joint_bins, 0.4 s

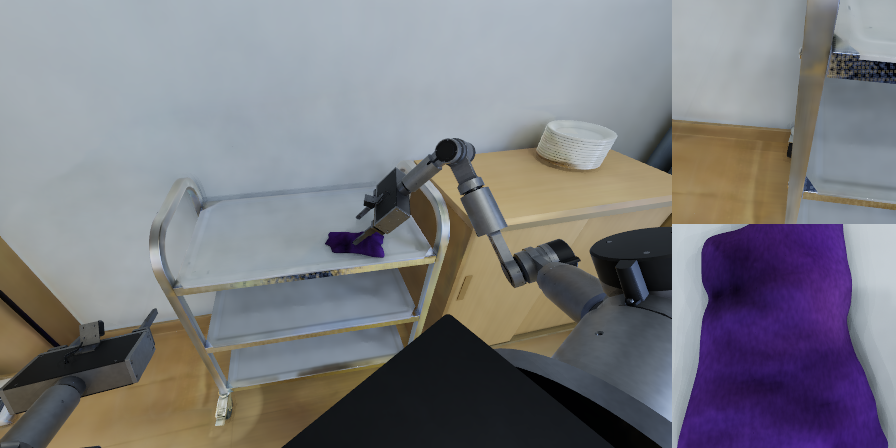R joints 141 -46 -92 -75 63 100 -48, 604 -459 68, 48 36 -80, 71 -69 12, 92. L joints -92 -108 131 -110 29 57 -14, 650 99 72, 86 -34 -39, -36 -93 1, 92. Torso joints 410. Base. Head -37 38. Camera 129 -37 569, 64 -47 -61, -59 -81 -1

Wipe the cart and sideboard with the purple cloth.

129 123 123 130 122 123 129 255 115 119 135 138 127 127 129 255 128 128 128 128 128 128
